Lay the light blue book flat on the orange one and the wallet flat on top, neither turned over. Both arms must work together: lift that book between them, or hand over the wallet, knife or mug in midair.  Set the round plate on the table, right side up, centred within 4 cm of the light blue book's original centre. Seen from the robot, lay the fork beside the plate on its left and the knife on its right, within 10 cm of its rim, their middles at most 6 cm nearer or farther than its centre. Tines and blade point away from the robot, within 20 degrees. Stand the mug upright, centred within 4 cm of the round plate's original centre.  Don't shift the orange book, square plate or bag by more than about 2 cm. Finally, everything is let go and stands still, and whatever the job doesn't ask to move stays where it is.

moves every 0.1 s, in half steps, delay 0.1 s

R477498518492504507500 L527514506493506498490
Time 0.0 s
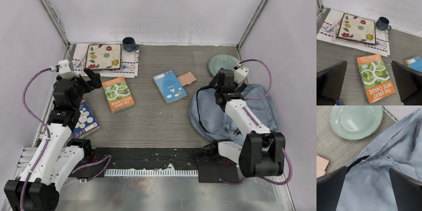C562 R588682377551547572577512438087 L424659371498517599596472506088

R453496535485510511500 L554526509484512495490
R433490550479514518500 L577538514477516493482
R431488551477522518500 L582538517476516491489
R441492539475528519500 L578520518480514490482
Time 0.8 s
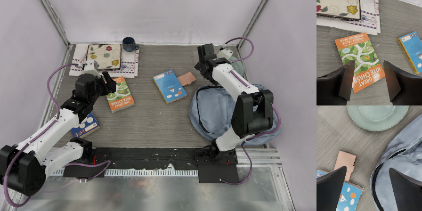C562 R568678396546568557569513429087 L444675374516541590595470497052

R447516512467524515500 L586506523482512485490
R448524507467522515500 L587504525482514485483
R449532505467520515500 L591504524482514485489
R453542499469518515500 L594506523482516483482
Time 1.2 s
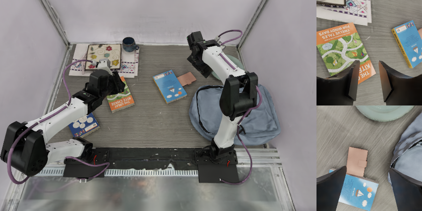C562 R558679404544578545561510421087 L456681377523552582594467494034

R456548496470516512500 L598506520482518483489
R461558492474514511500 L598506520482518483483
R461562492476514510500 L598506520482518483490
R464566493478512510500 L599506519483518482491
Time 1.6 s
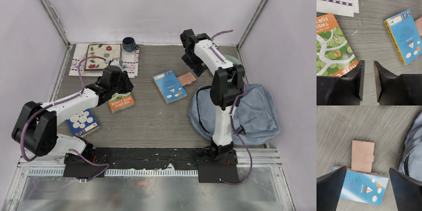C562 R551687408541585533555506417087 L468687379530561573593464492014

R463564498480512509500 L598508515483518482500
R462564500482512508500 L596508514483518482500
R462564500482510508500 L594504516484516484500
R475544494485508505500 L572492513489512487500
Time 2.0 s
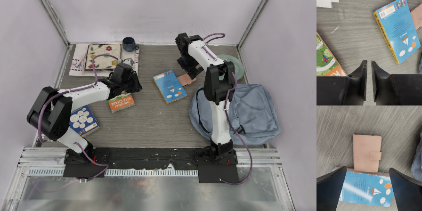C562 R546697410538589525551503414087 L480693381538567564591459489008

R487524487489506504500 L567490511491512486500
R498506482492504501500 L560492507492510488500
R501496485494502500500 L561494511492510488500
R503494484495502498500 L551492508494508489500
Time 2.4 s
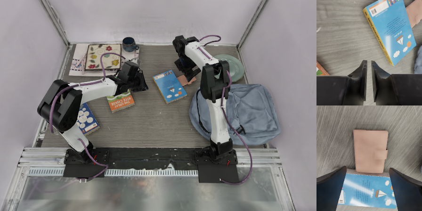C562 R543702411535591521549501413087 L487696383542569558589456487008

R504494486495502498500 L546488505494508489492
R504494488 L542484505494508489492
R503494490 L543482509496508489500
R501496496 L543484509497506491500
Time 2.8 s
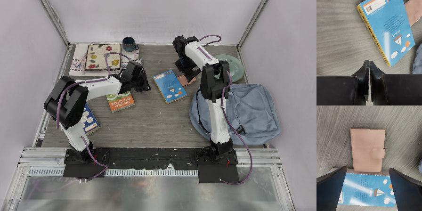C562 R543702410536591519548499413087 L491698384545571555588454487000

L540488505495506491500
L540486505497506491500
L540484505497506491500
L535482505497506492500
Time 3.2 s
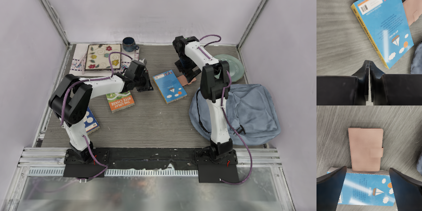C562 R543702409536591518548498412087 L494699384546571552587453487000

R501498504 L531480504499506492500
R501498504 L527478506499504492500
L522478503500504494500
L520478504500504494500
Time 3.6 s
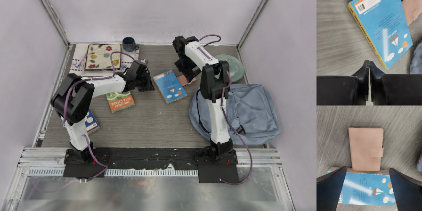C562 R543702409536591518548498412087 L496700384547572551587453486000

L520478504500504494500
L520478504502504493500
L518480504502502493500
L513488502
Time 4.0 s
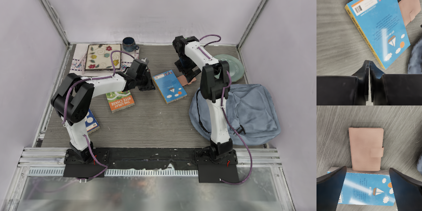C562 R543701409536591518548498412087 L497698385549571551586452485000

L508494499
L503496501
hold
hold
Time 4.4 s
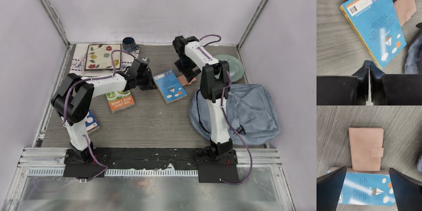C562 R543701409536591518548498412087 L498697385550570551585450485000

hold
R501522502 L503500503
R501544502 L508500506
R500558500 L513500506
R501564496 L517500507
R501556496 L515500506
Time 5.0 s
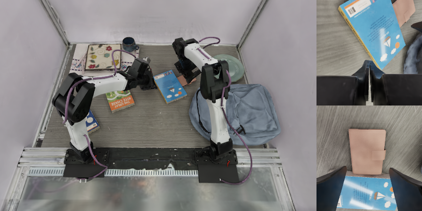C562 R543705409536591519548499412087 L500697385550570550585450485000

R501554496 L513500506
R502556493 L511500507
R503556490 L511500507
R501546491 L506526504
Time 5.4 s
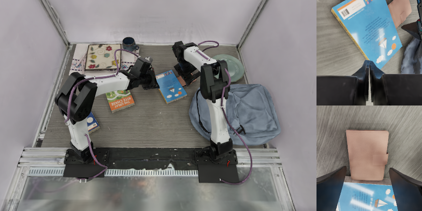C562 R543710410536591520548500412087 L503697386552569550584449484000

R501536491 L501550502
R501528491 L497572503
R502526489493500498500 L495582504
R504526486493500498460 L494576500
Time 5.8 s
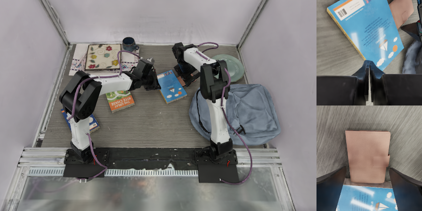C562 R543712410536591521548501412087 L505701387552570550584449484000

R504524486493500498460 L494562500
R504522488493500498460 L496544501
R504522486493500498460 L497536503
R497524486489504499460 L509526508504498501500
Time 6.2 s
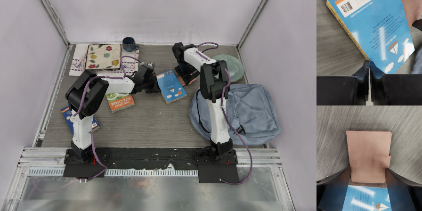C562 R543711410535591522548502412069 L505709387552570549584449484000

R490526484485506501460 L521518512504498499500
R478528480483508506490 L533494516508498493500
R469530470482510508490 L542468524514500487500
R466530463480508511490 L548432530522500478500
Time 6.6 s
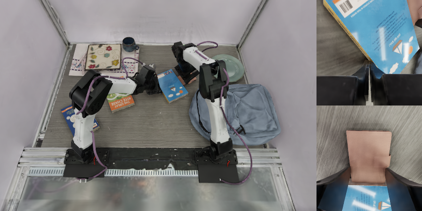C562 R543711412537591520546501411069 L507712387551570549585449484000

R463530460481504513490 L556402540528500469500
R462530462483502512490 L558394539528496465500
R464530462483500512490 L558384539529490461500
R464530462483500512490 L552376535530482452500
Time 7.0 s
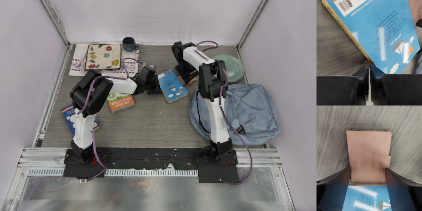C562 R543711412538590519544501410069 L507712387551570549585448486000

R462530462483500512490 L548370530530476445500
R462530462482500515490 L542366524530472439514
R462530462482500515490 L538362519529470435508
R467530465484500514490 L534366518527470436514
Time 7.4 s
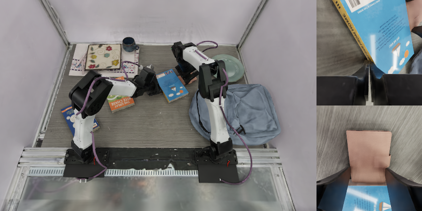C562 R544711412539590519543500410069 L507711387550566555581442496004

R470528468484500514490 L537370517526470434506
R475526470485498511490 L537382517525470437516
R478526474485498511490 L543386519524470435511
R486524477486500509490 L548384524527470432513
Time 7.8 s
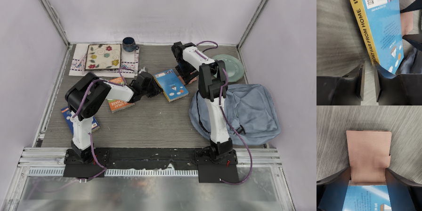C562 R544712412539590519543500410069 L506710386549560563573432507018

R492522482488500508490 L556376527530470426507
R497520484490500508490 L562370532532470421511
R500520487490500508490 L567370534533470417507
R498518488490500508490 L554372528532470419514
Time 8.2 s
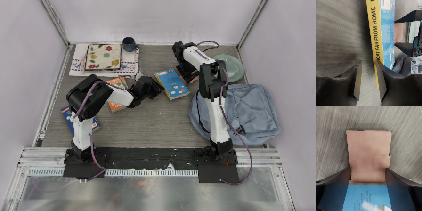C562 R546711413541589520542501409069 L508707387547550573559421516030

R495516487490498508490 L534380514527472425510
R488516483490498508490 L523398507519480449517
R488516483490496508490 L506424511511484471511
R490514484489496506490 L496450520504486494508
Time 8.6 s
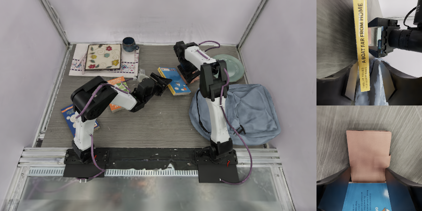C562 R547711413541589519540501409069 L517694389551528581533406512047

R490514484489496506490 L497462522501490508500
R492514484489496506490 L501472523498492513500
R493514486491496505490 L505478520499492515500
R493514486491498503490 L501484516499494515500
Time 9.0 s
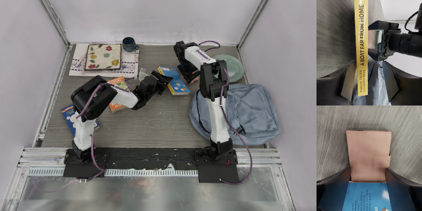C562 R547712413540590519541501409069 L518694391548533581535408516051

R495514487491498503490 L500484513502494512500
R495512487492498503490 L499486511503496509500
R496512489492498503490 L500490513503496509500
R498512488492498503490 L503492514504496511500
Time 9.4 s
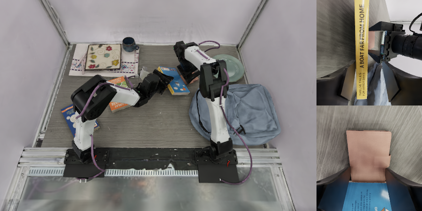C562 R546712413539590518541501409069 L518695392546538580540410520051

R498510488494498502490 L505494515504496511500
R498510488494498502490 L505498515504496511500
R499510490494498502490 L502500512505496509460
R499510490494498500490 L499498511504496507460
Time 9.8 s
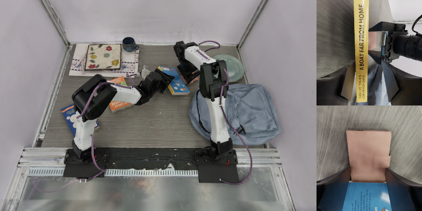C562 R546712413539590518541501409069 L519696393544541580544413521047

R499510490494498500490 L499490509508496504460
R499510490 L501482510508496499479
R499510490 L504478511508496497480
R499510490 L504476511509496495480
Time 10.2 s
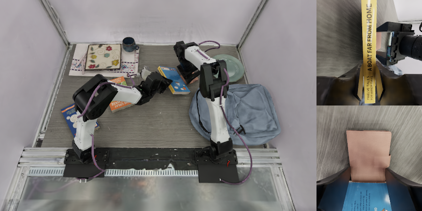C562 R546712413539590518541501409069 L518698393542544579548415522020

R499510490 L506476511509496495480
R499508490 L504476511509496495490
R499510490 L504476511507498496490
R499510490 L504476511506498494490
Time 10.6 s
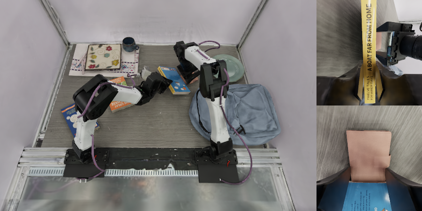C562 R546712413539590518541501409069 L519698392542544580548415521020

R499510490 L504476511506498494490
R499508490 L504478511506498494490
R499510490 L504478511506498494490
R499508490 L503478509506498494490
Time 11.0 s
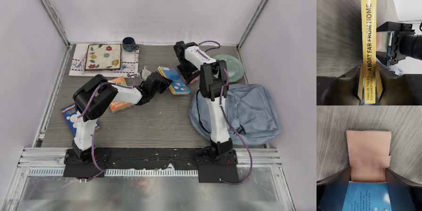C562 R546712413539590518541501409069 L519698393542544580549415521020

R499508490 L503478509506498494490
R499510490 L503480509504498494490
R499510490 L503480509504498494490
R499510490 L503482508504498494490
R499510490 L504486505502500495490
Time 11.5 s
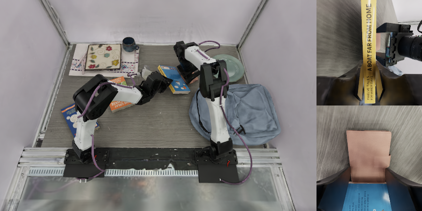C562 R546712413539590518541501409069 L519697393541542581548415520020

R499510490 L502496499
R499510490
R499510490 L502500495
R499510490 L502500495
R499510490 L502500495
R499510490 L502500495
R499510490 L502500495
R499510490 L501500497
R499508490
R499510490 L495472491502500495490
R499510490 L490444484504498492490
R499510490 L480422477505498490490
R499510490 L468400475509496489490
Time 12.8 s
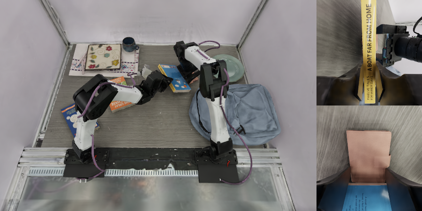C562 R546712413539590518541501409069 L519695394541541581547414519020

R499510490 L456390471511498488490
R499510490 L448392471511498488490
R499510490 L437406475511498488490
R499510490 L430420473509498489490
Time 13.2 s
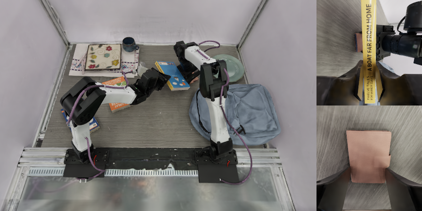C562 R546712412539590518543500409069 L514684390542537583544412517020

R499510492 L415442474508498493490
R499510492 L404476472
R499510492 L394526467494502515490
R499510492 L392560463488502521490
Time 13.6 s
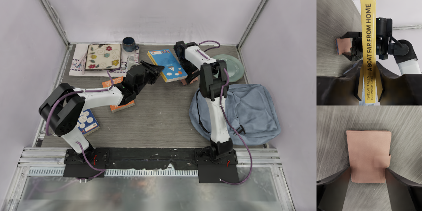C562 R546712412538591518543500409069 L504666389544521587529405508020

R499510492 L395574458486504526490
R499510492 L399572456488506525490
R499510492 L402568455489508525490
R501510491 L402572455489508525490
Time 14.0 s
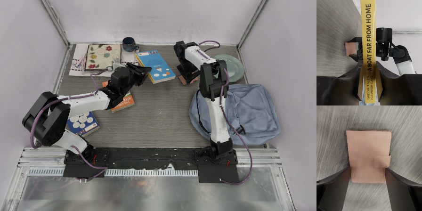C562 R546712412538591518542500409069 L489666387542522588528405510020

R499508492 L404580454488508525490
R499510492 L406586454486510526490
R501510491 L408590453486510526490
R502510493 L409592451485512524490
